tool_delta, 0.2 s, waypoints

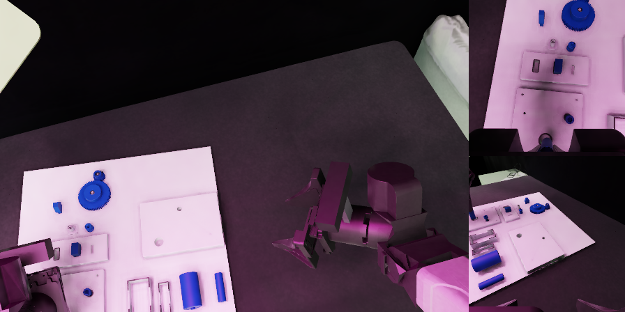R 93 661 217, -86 42 30, 33 0 94, 73. L -270 707 76, -12 87 47, 97 -1 26, 13. Camera 769, 1 89 46, 100 -1 0

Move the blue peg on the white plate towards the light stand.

R500499500500500500501 L500497499501500500487
